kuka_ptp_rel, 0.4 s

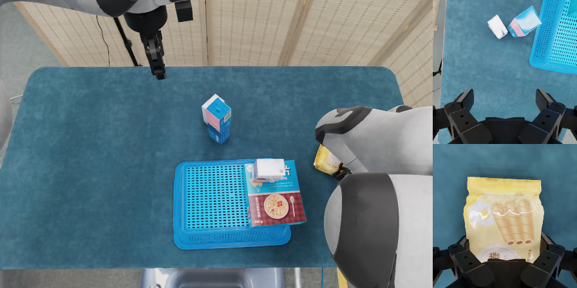R joints 15 28 -32 -134 38 154 22, 467 -431 17, 2 3 -100, -89 45 -1, 83. L joints -12 11 -3 -93 1 103 18, 597 94 375, 0 1 -100, -98 -20 0, 85. Camera 209 -27 830, 38 0 -92, -1 -100 0

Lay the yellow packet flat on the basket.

R: PTP_REL {A1 0.01, A2 -0.07, A3 -0.07, A4 -0.03, A5 -0.20, A6 -0.05, A7 0.04}
R: GRIP(28.5)
L: GRIP(84.8)
